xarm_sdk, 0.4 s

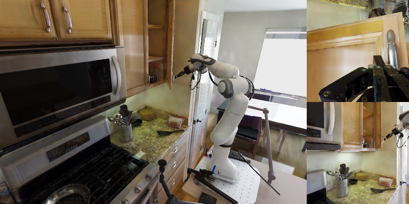R 566 -264 609, 79 24 -57, -29 96 0, 0. Camera -195 1074 985, 56 -73 -38, -79 -61 0
arm.set_servo_cartesian([566.5, -263.7, 609.2, 179.6, 55.5, -163.2])
arm.set_gripper_position(0)

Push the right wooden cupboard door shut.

arm.set_servo_cartesian([572.6, -262.9, 590.2, 179.7, 55.4, -163.9])
